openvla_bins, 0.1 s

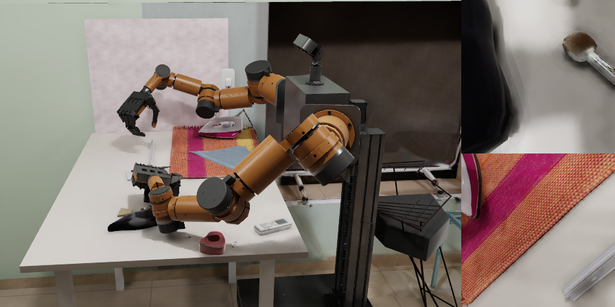R -404 -119 2347, 51 75 42, 84 -53 -6, 59, tips -96 -72 151, -108 -131 154, -83 -148 152, -38 -90 41, -19 -109 34. L -290 184 1877, -5 93 36, -78 -26 57, 12, tips -94 84 138, -82 93 135, -56 107 136, -37 91 43, -19 109 34. Camera 820, 0 -94 -34

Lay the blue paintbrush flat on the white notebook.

128 128 128 128 128 128 99 128 128 128 128 128 128 128 128 128 128 128 128 128 128 128 129 127 132 128 125 127 19 128 128 128 128 128 128 128 128 128 128 128 128 128 128 128
